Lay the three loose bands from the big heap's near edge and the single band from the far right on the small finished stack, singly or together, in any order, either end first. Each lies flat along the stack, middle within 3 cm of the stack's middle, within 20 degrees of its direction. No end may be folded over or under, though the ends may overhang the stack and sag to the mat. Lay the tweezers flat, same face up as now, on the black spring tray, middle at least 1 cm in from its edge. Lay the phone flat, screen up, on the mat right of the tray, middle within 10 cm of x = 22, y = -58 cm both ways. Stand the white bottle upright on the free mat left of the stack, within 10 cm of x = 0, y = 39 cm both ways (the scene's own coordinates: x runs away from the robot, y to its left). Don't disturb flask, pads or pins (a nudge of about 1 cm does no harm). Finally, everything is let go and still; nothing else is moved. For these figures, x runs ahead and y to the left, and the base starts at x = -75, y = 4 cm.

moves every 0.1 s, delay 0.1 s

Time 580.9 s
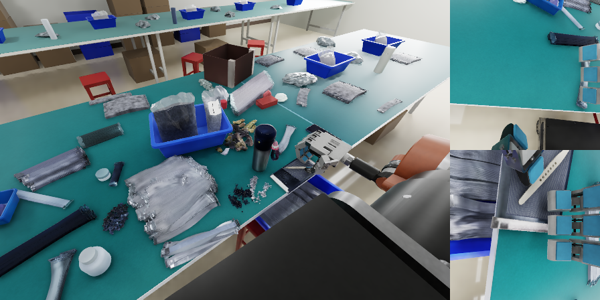C545 R588665392498599514511514402019e664593311 L348623207469594516526493596102e349546128 E468544

R500468500500500500507
R500465500500500500540
R500465500500500500537
R501471500500500500540
R501476499499500500538
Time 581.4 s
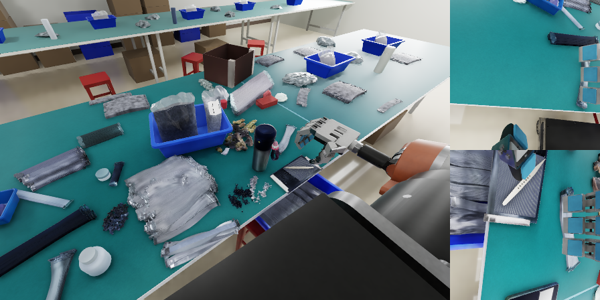C545 R588649392498599514511514402066e668581312 L348623207469594516526493596102e349546128 E468544

R500487499499500500524
R500497500500500499508
hold
hold
hold
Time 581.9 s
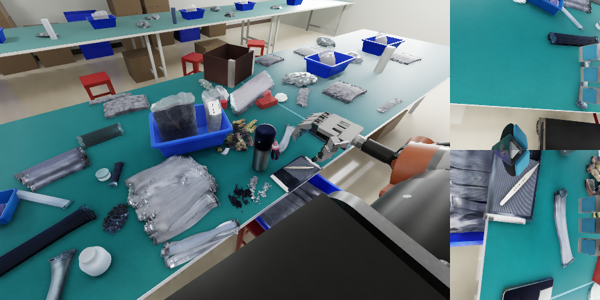C545 R588644392499599514511514402096e668575312 L348623207469594516526493596102e349546128 E468544

hold
hold
hold
hold
hold
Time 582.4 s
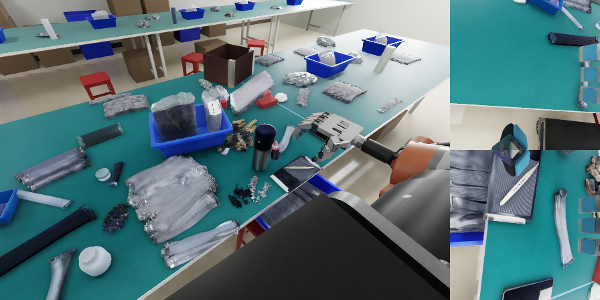C545 R588644392499599514511514402096e668575312 L348623207469594516526493596102e349546128 E468544

hold
hold
hold
hold
hold
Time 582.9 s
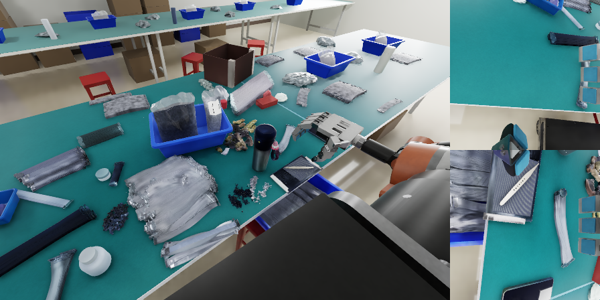C545 R588644392499599514511514402096e668575312 L348623207469594516526493596102e349546128 E468544

done
